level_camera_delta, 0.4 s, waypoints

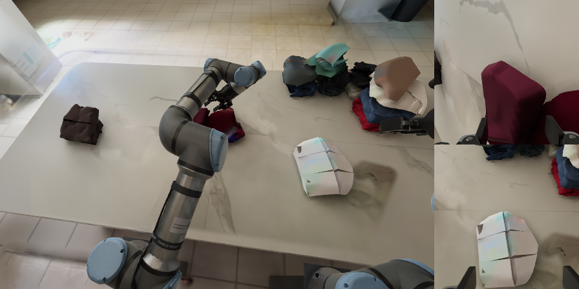R 455 440 316, 7 87 50, 99 -1 -12, 87. L -69 770 733, -75 65 -10, 64 76 8, 64. Camera 875, -3 84 54, 100 4 0

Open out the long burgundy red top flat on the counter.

L493529510499500505499
